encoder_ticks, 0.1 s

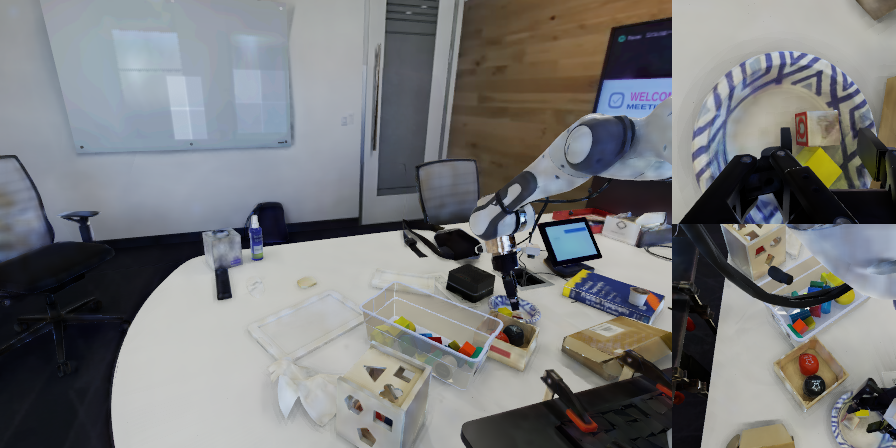R joints -18 67 4 -72 -18 114 -52, 572 -199 56, -45 -10 -89, -67 70 26, 54. Camera -151 621 662, 89 -29 -35, -30 -95 1
1848,2813,2089,1228,1848,3345,1453,54

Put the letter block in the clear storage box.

1846,2823,2084,1216,1839,3376,1451,54
